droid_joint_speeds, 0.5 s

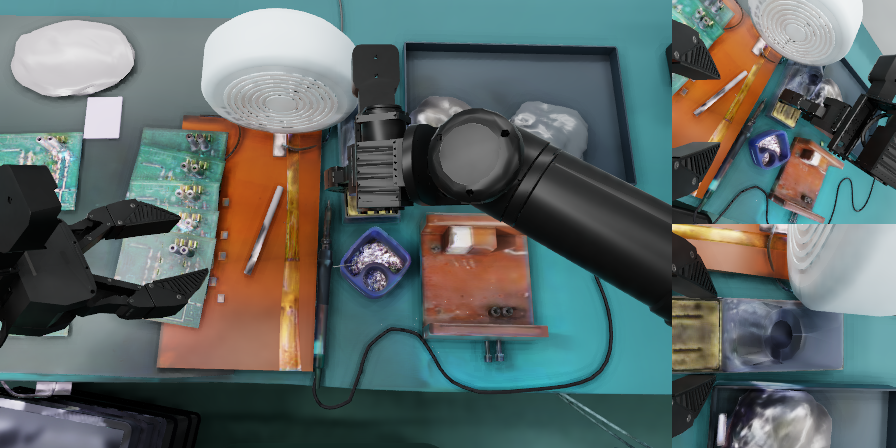R joints -79 -24 92 -74 -140 32 -62, 547 -55 37, 26 1 -97, 5 -100 0, 74. L joints -91 82 -83 -132 82 50 -14, 406 153 203, 34 -57 -75, -86 -51 0, 60. Camera 273 -3 753, 28 0 -96, 1 -100 1

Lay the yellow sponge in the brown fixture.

[0.02, 0.01, 0.01, 0.01, 0.02, -0.01, 0.02, 0.32, 0.00, 0.00, 0.00, 0.00, 0.00, 0.00, 0.00, 0.44]
